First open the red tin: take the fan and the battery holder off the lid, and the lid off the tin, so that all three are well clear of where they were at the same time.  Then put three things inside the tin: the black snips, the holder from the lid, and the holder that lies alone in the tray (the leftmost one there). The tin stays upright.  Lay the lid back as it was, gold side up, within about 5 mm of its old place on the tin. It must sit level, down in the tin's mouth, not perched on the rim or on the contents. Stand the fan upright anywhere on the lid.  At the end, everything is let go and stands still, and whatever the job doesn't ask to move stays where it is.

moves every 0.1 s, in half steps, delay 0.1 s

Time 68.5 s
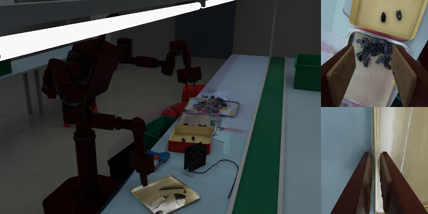C520 R482717575510598485557482420006e408627568 L547654724514595471401513495033e517618805

R502500499500500500495
R502494499497500499495
R502490499494500496495
R501482497494500496495
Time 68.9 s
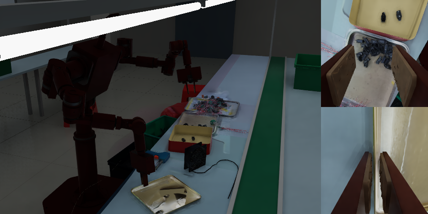C520 R483716575511598484556480420006e408626568 L547654724514595471401513495033e517618805

R501474496495500498495
R501482497
R500494500
hold
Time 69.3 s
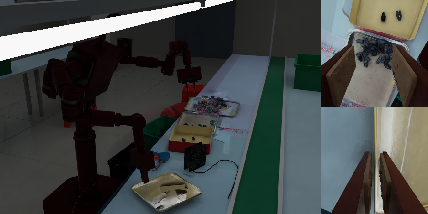C520 R483712574513597481556477420006e407624567 L547654724514595471401513495033e517618805

hold
hold
R511458513500498500495e506482498
R525368544501492497495e519444500
R523306564501488497495e523416500
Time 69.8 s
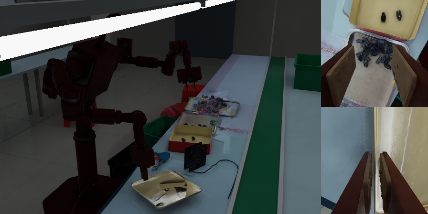C520 R484704577513597481557477421006e408621567 L547654724514595471401513495033e517618805

R509340550499490498495e518428502
R499432520e507468502
R501486502
R500500500
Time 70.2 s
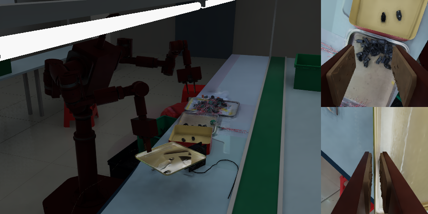C520 R486679585516597482561476425006e411610567 L547654724514595471401513495033e517618805

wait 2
R508500510500498500495e511502507
R526502537500490500495e532504518
R550504573500482500495e558508536
R567504608500476500495e579512559
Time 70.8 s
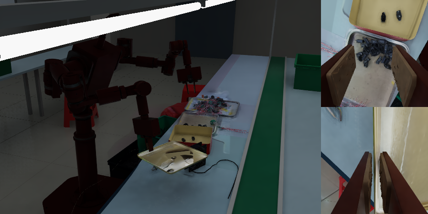C520 R488679588516597482563476427006e414610569 L547654724514595471401513495033e517618805

R574504639500470500495e589514576
R573504665502466499495e593514594
R564502683502464499495e589514606
R550500690501464497495e580512616
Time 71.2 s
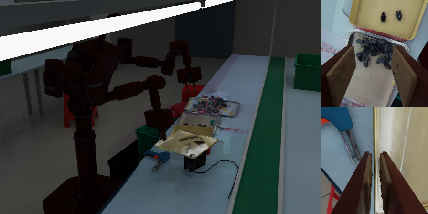C520 R506680622520597487579476444006e434613588 L547654724514595471401513495033e517618805

R534498694502466499495e569510620
R520496680502468499495e555506616
R507496655502472499495e538504599
R498496613502480499495e525502574
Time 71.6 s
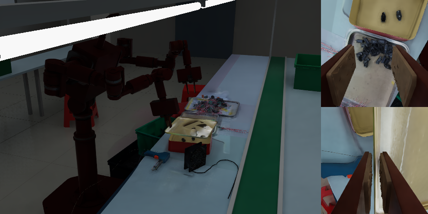C520 R512679660523597493591476465006e448615611 L547654724514595471401513495033e517618805

R497496567500488500495e512502545
R499498526e505500519
R500500506
hold
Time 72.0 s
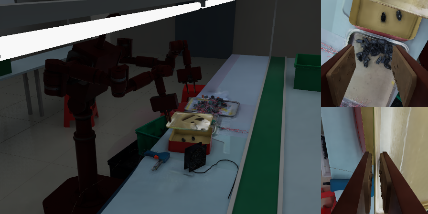C520 R512679673524597496593476472006e451615620 L547654724514595471401513495033e517618805

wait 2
R508536523502496499495e503520520
R521602565502488499495e503556563
R518612572500486500495e501562572
R502558535500494500495e498532537
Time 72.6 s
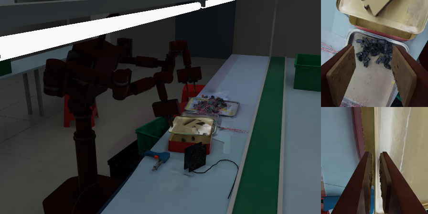C520 R515689679525597497594475476006e451621626 L547654724514595471401513495033e517618805

R498510511
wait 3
R499502498
R499506498
R499508498
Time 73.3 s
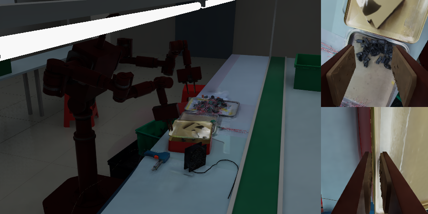C520 R515696684524597498595476479006e451625631 L547654724514595471401513495033e517618805

R499506496
R501506496
R501506497
R499504498
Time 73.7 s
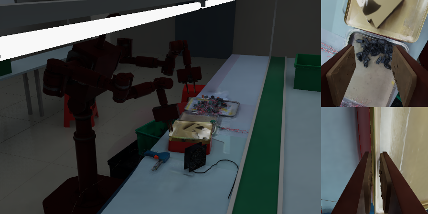C520 R515697683525597498595475478006e451625630 L547654724514595471401513495033e517618805

R499504498
R499504498
R499504496501498502495
R499506496
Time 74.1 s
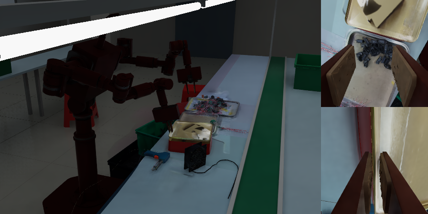C520 R515698683525597498595476479006e451626630 L547654724514595471401513495033e517618805

R499504498
R499504498
R499504498
R499504498
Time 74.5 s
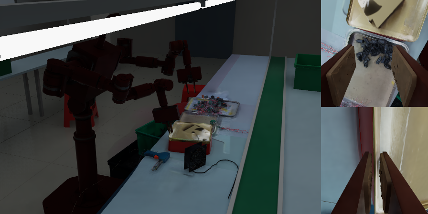C520 R515699682524597499595476479006e450626629 L547654724514595471401513495033e517618805

R501504497
hold
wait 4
R499500496
R498500494
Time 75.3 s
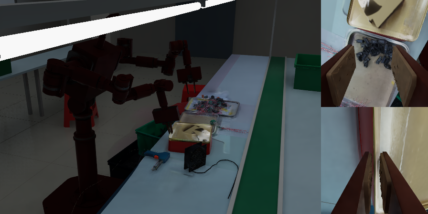C520 R515700682524597499595476479006e450627629 L547654724514595471401513495033e517618805

R500500494
R501500496
R501500496
R501500496
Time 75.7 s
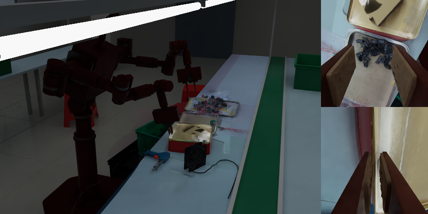C520 R515700680524597498595476479006e450627628 L547654724514595471401513495033e517618805

R499502498
R500504500
R500506500
R500504500
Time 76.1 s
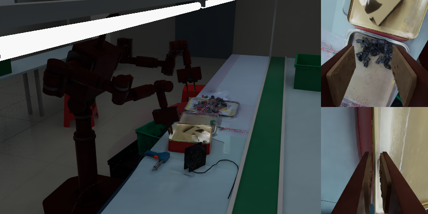C520 R515700680524597499595476479006e450627628 L547654724514595471401513495033e517618805

R500504500
hold
hold
hold
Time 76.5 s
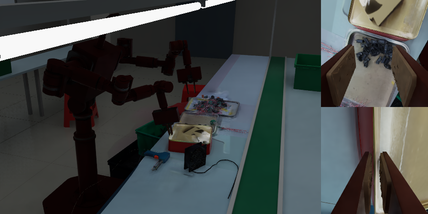C520 R515701680524597499595476479006e450628628 L547654724514595471401513495033e517618805

hold
R500500500502500499540
R500500500502500499540
R499500498500500500540
R500500500500500500529
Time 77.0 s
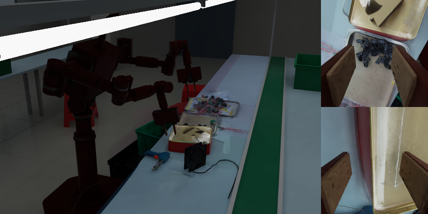C520 R515701680524597499595476479053e450628627 L547654724514595471401513495033e517618805

R500500500500500500512
hold
hold
hold
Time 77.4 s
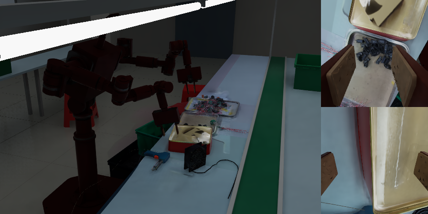C520 R515701680524597499595476479073e450627626 L547654724514595471401513495033e517618805

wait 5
R505484483504504501500e497494480
R516444443516514498500e490482431
R523412415524520496500e480474399
R517424428518514496500e479476418
R507468466508506497500e490490465
